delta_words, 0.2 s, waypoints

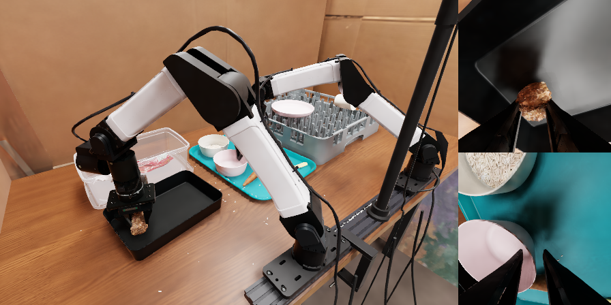R 46 435 723, -21 98 -1, 86 19 48, 28. L -228 448 431, 1 100 -1, 96 -1 27, 34. Camera 475, 0 50 87, 100 1 0

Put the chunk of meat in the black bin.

R right 3 down 4 near 1 ccw 1 tipright 1 open 1 L right 0 tipaway 0 close 34
